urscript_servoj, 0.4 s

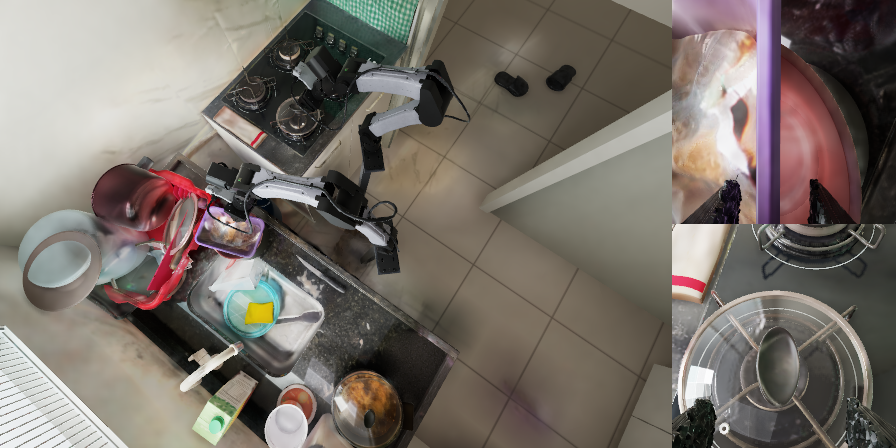R joints -31 50 35 -28 -1 -1, 241 -341 150, 63 -36 -69, -50 -87 0, 59. L joints -23 120 104 -49 -22 10, 489 69 133, 50 21 -84, -35 -84 -41, 33. Camera 170 300 901, 0 -22 -98, -99 10 -2
servoj([-0.5380, 0.8800, 0.6041, -0.4845, -0.0188, -0.0189]) # right
rq_move(94) # right
servoj([-0.3930, 2.0999, 1.8186, -0.8583, -0.3921, 0.1681]) # left
rq_move(166) # left

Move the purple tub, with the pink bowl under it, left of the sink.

servoj([-0.5380, 0.8822, 0.6096, -0.4885, -0.0194, -0.0189]) # right
rq_move(91) # right
servoj([-0.3930, 2.1010, 1.8183, -0.8561, -0.3904, 0.1684]) # left
rq_move(179) # left
